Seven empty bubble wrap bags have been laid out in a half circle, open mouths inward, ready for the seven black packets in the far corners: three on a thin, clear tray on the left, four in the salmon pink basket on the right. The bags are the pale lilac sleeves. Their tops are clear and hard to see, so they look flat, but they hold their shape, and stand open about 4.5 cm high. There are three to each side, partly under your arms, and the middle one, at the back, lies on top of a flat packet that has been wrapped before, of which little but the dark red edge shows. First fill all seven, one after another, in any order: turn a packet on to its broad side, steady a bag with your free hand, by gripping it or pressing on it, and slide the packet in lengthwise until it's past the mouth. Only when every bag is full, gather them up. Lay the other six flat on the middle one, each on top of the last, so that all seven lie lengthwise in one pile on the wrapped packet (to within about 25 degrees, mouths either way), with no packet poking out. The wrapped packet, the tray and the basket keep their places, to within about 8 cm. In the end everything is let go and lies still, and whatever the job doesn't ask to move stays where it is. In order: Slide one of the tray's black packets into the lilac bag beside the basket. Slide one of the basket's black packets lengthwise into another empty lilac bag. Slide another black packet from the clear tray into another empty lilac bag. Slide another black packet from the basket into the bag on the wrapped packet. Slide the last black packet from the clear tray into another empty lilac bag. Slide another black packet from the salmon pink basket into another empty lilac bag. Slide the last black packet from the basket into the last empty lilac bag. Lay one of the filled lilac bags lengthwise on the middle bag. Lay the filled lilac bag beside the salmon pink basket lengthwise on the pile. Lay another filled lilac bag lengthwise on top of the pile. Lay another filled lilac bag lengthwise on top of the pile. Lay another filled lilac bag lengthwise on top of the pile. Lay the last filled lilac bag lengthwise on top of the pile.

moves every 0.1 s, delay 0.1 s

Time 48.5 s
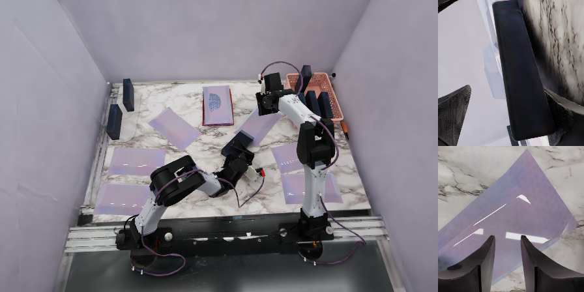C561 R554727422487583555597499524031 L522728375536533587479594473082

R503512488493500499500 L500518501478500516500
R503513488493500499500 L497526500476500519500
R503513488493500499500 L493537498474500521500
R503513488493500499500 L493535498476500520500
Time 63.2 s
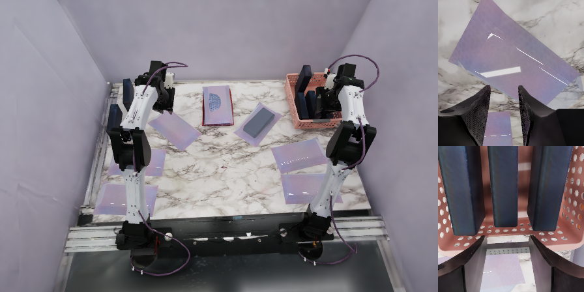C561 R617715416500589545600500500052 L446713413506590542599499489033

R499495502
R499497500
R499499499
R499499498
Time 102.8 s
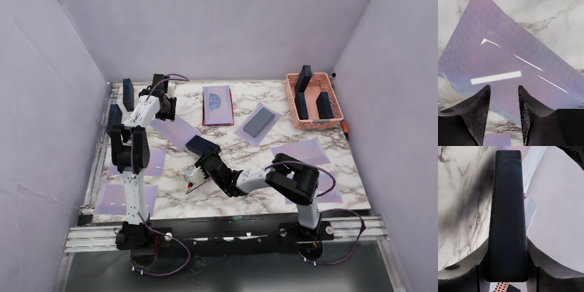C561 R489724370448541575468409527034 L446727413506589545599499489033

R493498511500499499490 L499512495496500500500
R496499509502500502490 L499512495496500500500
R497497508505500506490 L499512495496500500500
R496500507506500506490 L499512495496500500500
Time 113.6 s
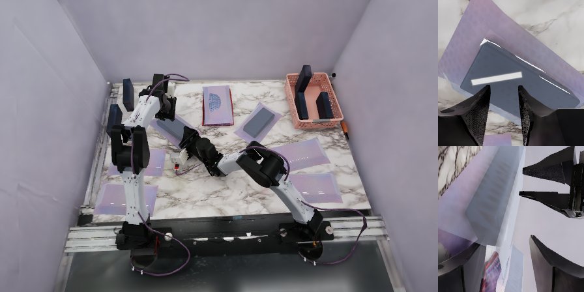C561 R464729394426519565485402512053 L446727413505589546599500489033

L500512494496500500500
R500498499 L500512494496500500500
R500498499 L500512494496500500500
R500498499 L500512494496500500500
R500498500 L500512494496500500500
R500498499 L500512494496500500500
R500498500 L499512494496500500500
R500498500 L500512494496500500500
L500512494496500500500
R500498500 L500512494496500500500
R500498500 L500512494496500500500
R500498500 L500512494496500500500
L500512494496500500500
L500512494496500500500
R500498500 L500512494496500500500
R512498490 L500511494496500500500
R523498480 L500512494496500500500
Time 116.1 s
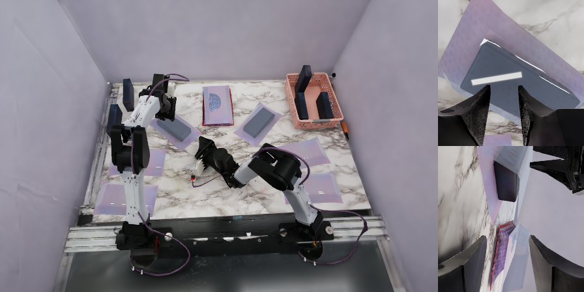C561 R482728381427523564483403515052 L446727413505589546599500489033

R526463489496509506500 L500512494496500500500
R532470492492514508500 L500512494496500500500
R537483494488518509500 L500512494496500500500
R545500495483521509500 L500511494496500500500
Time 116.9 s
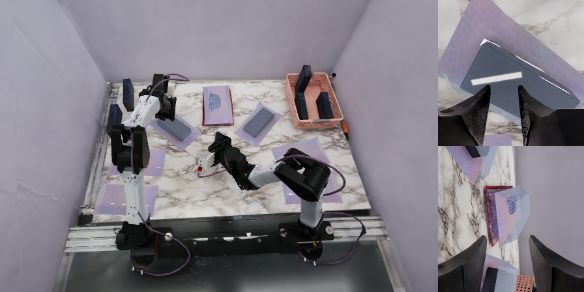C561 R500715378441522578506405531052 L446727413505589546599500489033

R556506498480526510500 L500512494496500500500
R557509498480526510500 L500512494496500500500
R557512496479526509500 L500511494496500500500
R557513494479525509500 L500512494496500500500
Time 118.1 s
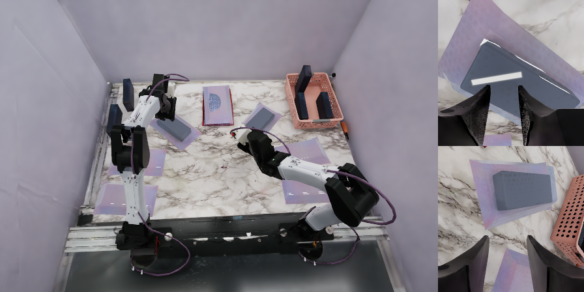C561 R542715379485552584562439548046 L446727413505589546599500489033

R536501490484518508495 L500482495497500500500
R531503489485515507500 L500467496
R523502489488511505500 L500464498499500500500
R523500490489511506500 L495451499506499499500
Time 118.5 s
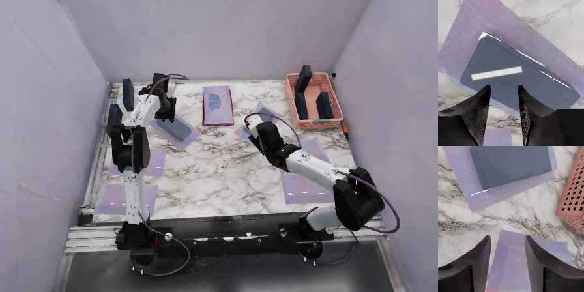C561 R553715379495561579575451543042 L445726411505591542599500489033

R524498491489511506500 L489444497510499499500
R528495493489513507500 L483435495513498499500
R521494493491511505500 L485436498514499499500
R520495492491510505500 L477442494519498499505
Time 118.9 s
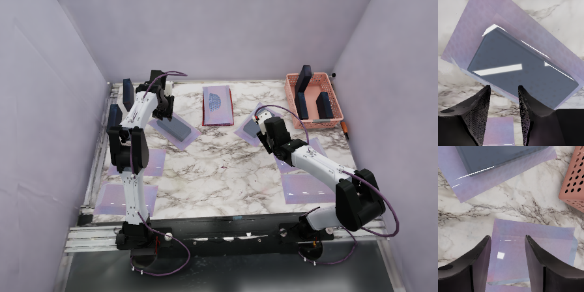C561 R561716378500568573583459538042 L443720409504591542600500491033

R520497490490510505500 L471455488521498499505
R527496491489513506500 L463465483523498499500
R522496492491511505500 L470460498524499499500
R521497491490510505493 L470454507529499499507
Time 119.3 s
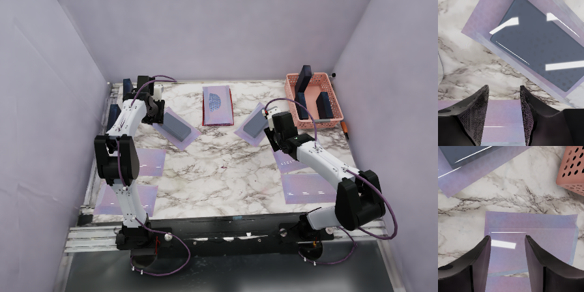C561 R567715378504573568589466531042 L434717399501589546600501495037

R521500489488510505493 L472454509531500499507
R525500490487512506495 L468460500531500499505
R521501491489510505500 L472459504528500500500
R520504489487510505500 L471458507530500501507
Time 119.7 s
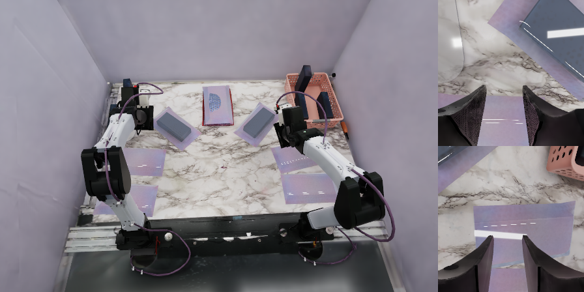C561 R574713378506577564594474523035 L424716393500581558600501499044

R519506487486510505500 L472459507531501501507
R523505489485512506500 L467466499532501501505
R519504490487510504500 L471463503528501501500
R519505488487510505500 L470462506530501503507
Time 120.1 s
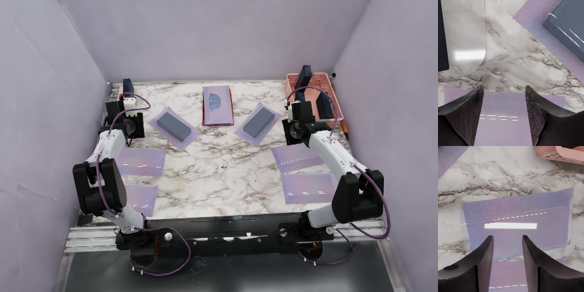C561 R581713378508582557597481515035 L414717387498572569600500504050

R519505487486510505500 L472462508531503503507
R523504487485511507500 L467469500532502503505
R519503488487510505500 L471467502528502504500
R518503487486509506500 L470464505530502505500
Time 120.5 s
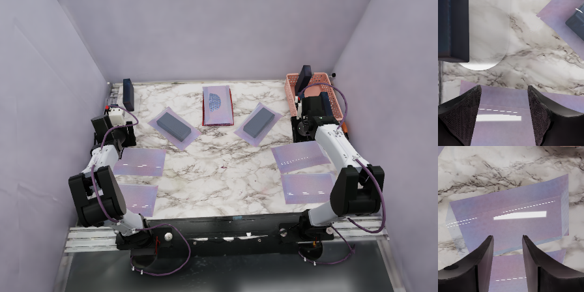C561 R588713378509587549599487505035 L404720382495562578600498508057

R516504486486509506500 L471461506531503507500
R519503487485510507500 L468464502531503507500
R518503486486510506500 L470464501529502507500
R514503485487509506500 L477464512527504508500
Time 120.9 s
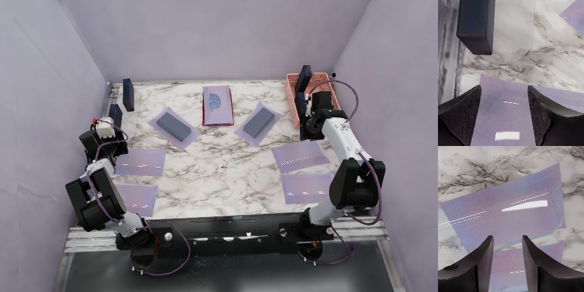C561 R594713378508590542600492496035 L395723377492550586599496512057

R510503485487507505500 L483468519523505508500
R509503486488506505500 L487474522520505507500
R508503487489506504500 L488478519517504506500
R506503486490505504500 L489476516516503506500
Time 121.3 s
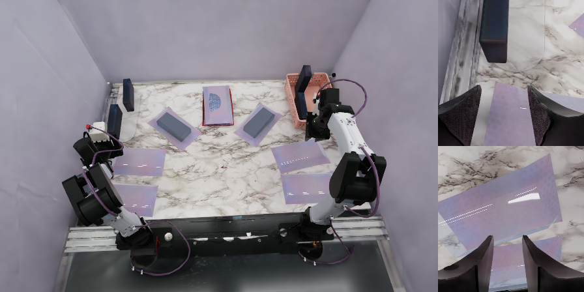C561 R599713378507593536599496489035 L390724378491539591599497511057

R505502486490504504500 L490474515515503505500
R504502488491504503500 L490474514514502505500
R504502488491504503500 L491475513513502504500
R504502488491504503500 L491477513513502504500
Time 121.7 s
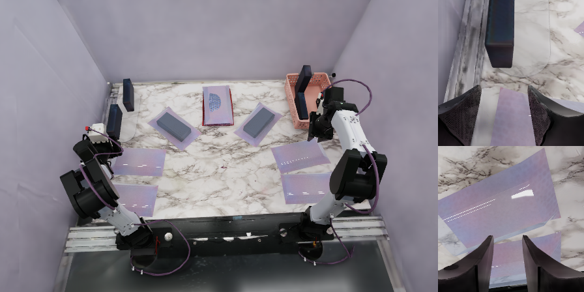C561 R601713377507594533599498485035 L387725380491535593599498510057

R502502488492503503500 L492476512512502504500
R501502489492502502500 L494475510511502504500
R499502488493501502500 L496473509510502504500
R498502489493501502500 L497472509510502503500
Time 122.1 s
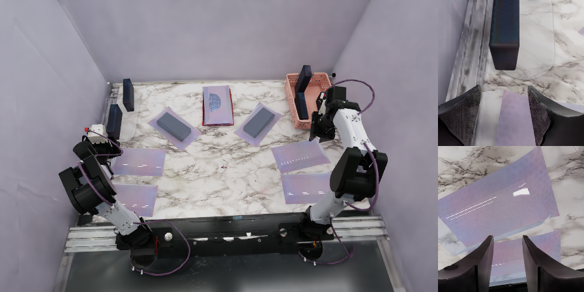C561 R602713377506595531599499483035 L386726380491533594599498510057

R498502489494501501500 L497473508510502503500
R498501489494501501500 L497474508509502503500
R498501490494501501500 L497476507508501503500
R499501492495500501500 L497480506506501503500
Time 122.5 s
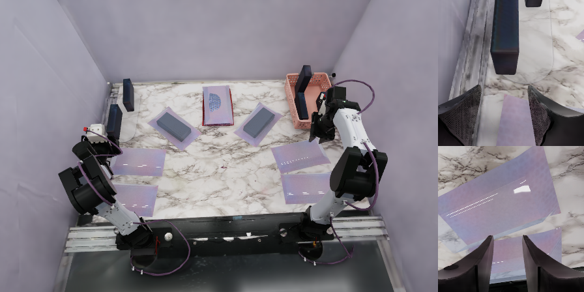C561 R602713376505596528598500482035 L386724381491529595600498509057

R499501495 L498483505505501502500
R500501497 L498486504504500502500
L497490503503500502500
L497494503
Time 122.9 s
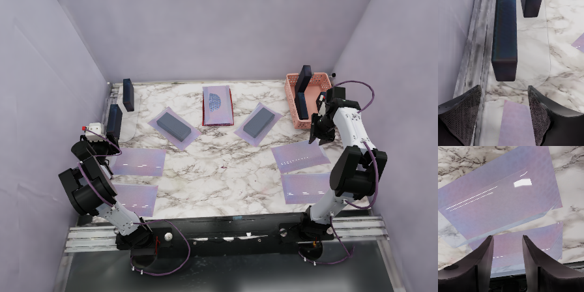C561 R602713374505597524598500482035 L386721382492525597600499508057

L498498502
L498499502
hold
hold
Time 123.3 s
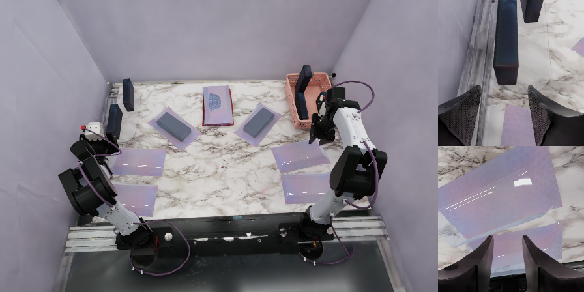C561 R602713374505597524598500482035 L385719383492523597600500508057

L500503500
L500503499
L500503499
L500503499
L500503499
L500503499
L500503499
L500503499
L500503499
L500503499
L499510509498499499500
L498517519498498500500
L498521528
L499520532
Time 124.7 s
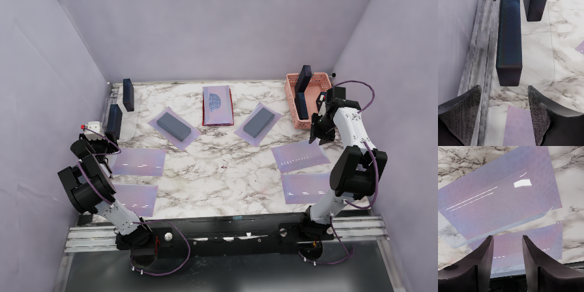C561 R602713374505597525598500482035 L384722385491525596600500510057

L501509524
L498502523503499501500
L498499522503499501500
L498501523
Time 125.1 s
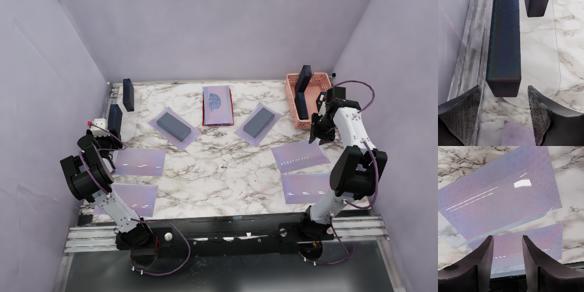C561 R602713374505597525598500482035 L384728391491527596600500509057

L501502518
L503502515
L502500514
L501499516502500500500
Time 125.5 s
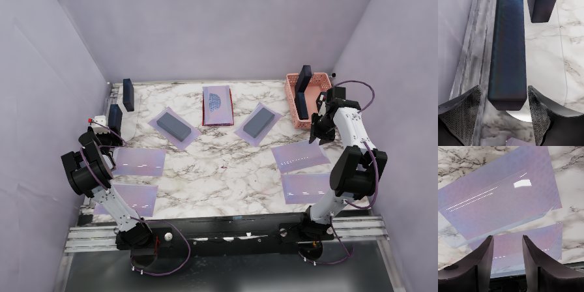C561 R602713374505597525598500482035 L383729396491527596600500510057

L502500515502501499500
L502501514
L503501514
L504500513
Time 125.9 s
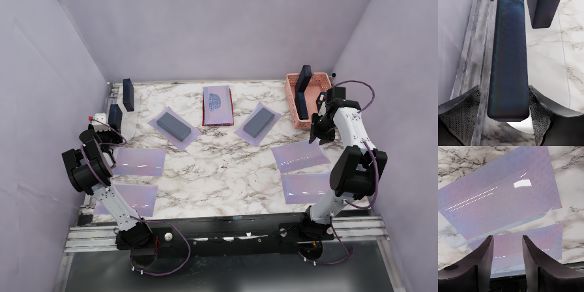C561 R602713374505597525598500482035 L383729399491526596600500509057

L505500510
L504501507
L505501505
L504501505
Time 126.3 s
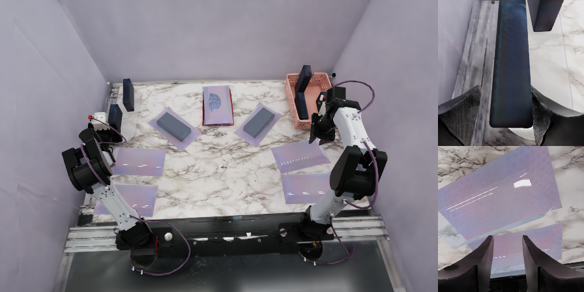C561 R602713374505597525598500482035 L382729400491525596600500509057

L504500505
L504500505
L504500505
L502499503
L500499501
L499498500
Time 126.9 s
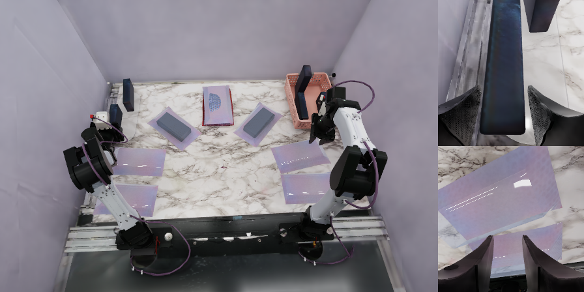C561 R602713374505597525598500482035 L384730402492526596600499509057

hold
hold
hold
hold
L499500500501500500460
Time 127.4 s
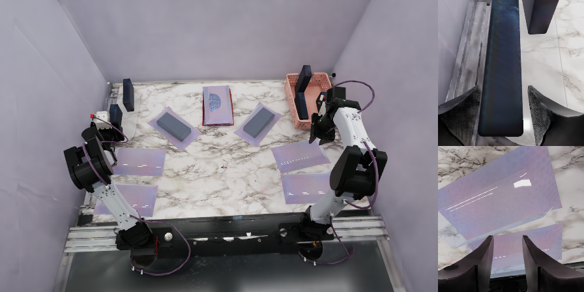C561 R602713374505597525598500482035 L384729402492525597600499509057

L499500500501500500460
L500500500501500500460
L500501499500500500467
L500501499500500500466
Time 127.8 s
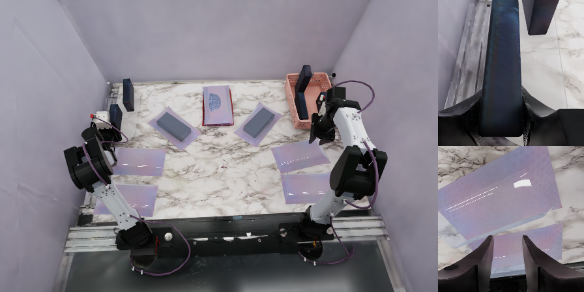C561 R602713374505597525598500482035 L384729402492524597600500509034

L500501499500500500466
L500477497
L500454495
L501431493
L500411492
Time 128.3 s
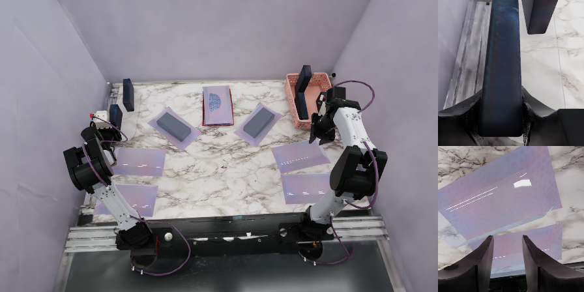C561 R602713374505597525598500482035 L384727401492527596600499509034

L498424496503500502490
L498430494
L500441490
L502462489495501497490
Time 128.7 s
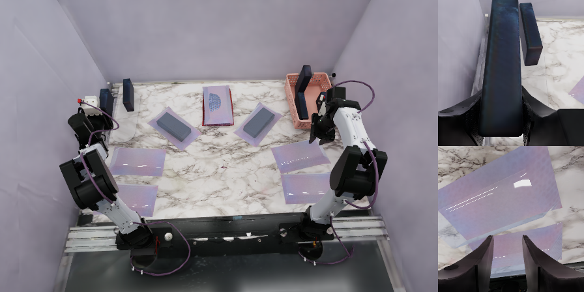C561 R602713374505597525598500482035 L384703401491521597600501509034

L502468491
L502478493
L503489495
L502489496
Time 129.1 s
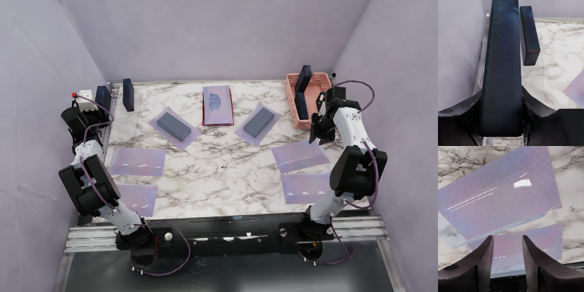C561 R602713374505597525598500482035 L384697400491525596600500510034

L501485497
L501483498503502502490
L501482499504501502490
L501485500504501503490
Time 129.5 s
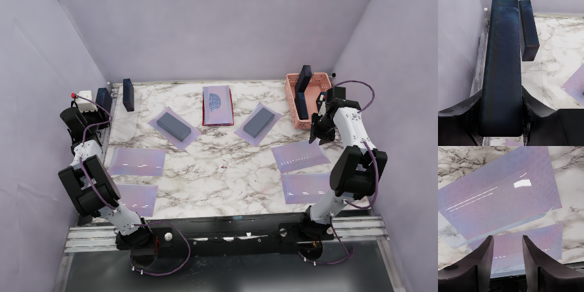C561 R602713374505597525598500482035 L384697399492527596600498509034

L501491501502501502490
L500498502
L499502502
L499504501
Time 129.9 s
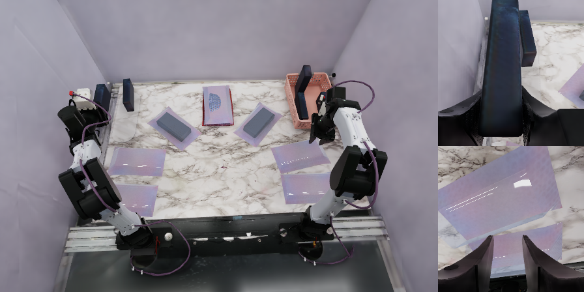C561 R602713374505597525598500482035 L384693399492524597600499508034

L499504501
L499504501
L499504501
L499504501
L499504501
L500504501
L500504501
L500503501
L500502500
hold
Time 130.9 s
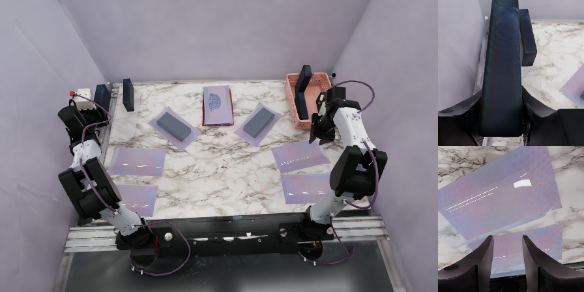C561 R602713374505597525598500482035 L384694399492524597600500508034

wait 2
L514501496502504505490
L529502491504508509490
L537504489505509511490
L547502485506512513490
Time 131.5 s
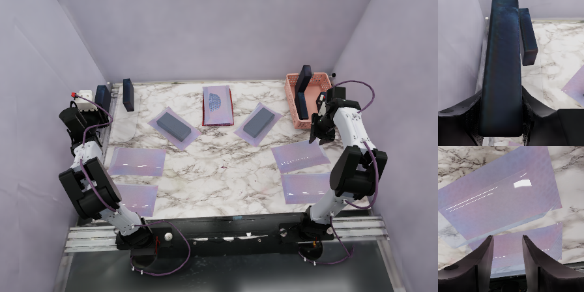C561 R602713374505597525598500482035 L386696398493524597600503506034

L550494486509514516490
L543490487510513516490
L544491486510513516490
L546494486510514517490
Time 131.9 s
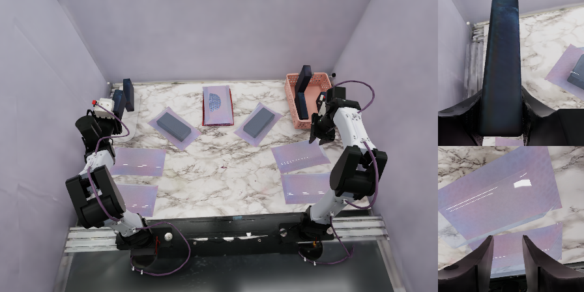C561 R602713374505597525598500482035 L400697394503519598599515494034

L543497486509513515490
L545498484509513516490
L547498485509514516490
L543498485508513515490
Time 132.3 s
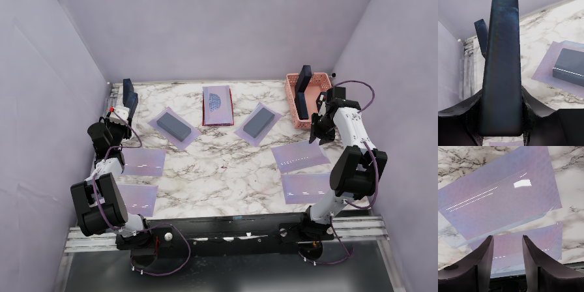C561 R602713374505597525598500482035 L411698391512514598594530484034

L544499484508513515490
L544499483509513516490
L541502483508512515490
L541502482508512515490
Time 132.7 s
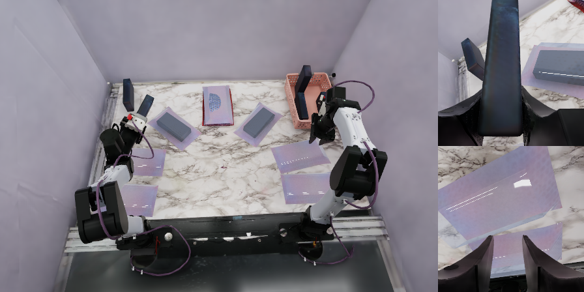C561 R602713374505597525598500482035 L425698388524510597586544474034

L543502483508512516490
L539503483507511514490
L540504482507510515490
L539505482507510515490
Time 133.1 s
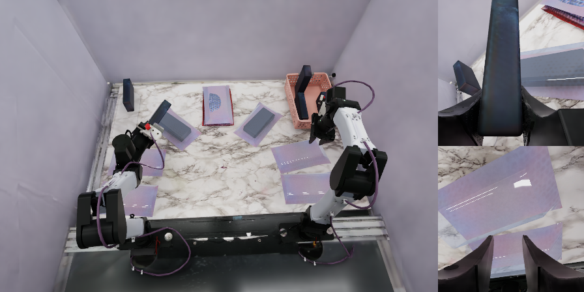C561 R602713374505597525598500482035 L439698384537508593575557465034

L534506483507508514490
L535506483507509515490
L536507483507509516490
L533506484507507515490
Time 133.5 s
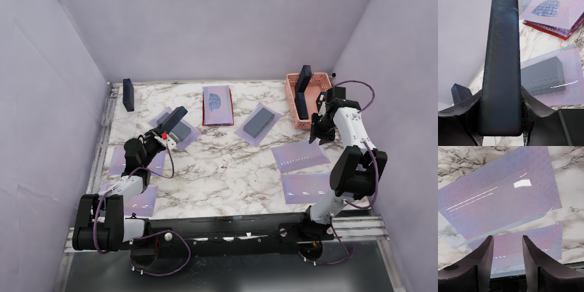C561 R602713374505597525598500482035 L452699380548508587561568460034

L534507483507507515490
L535509482507508515490
L530509484506507514490
L532509483506508515490
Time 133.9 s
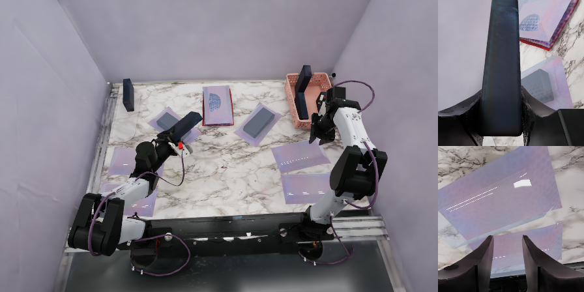C561 R602713374505597525598500482035 L464700376557509582546579459034

L533509484507508516490
L530511485505507515490
L532513484505507516490
L534515485504508517490
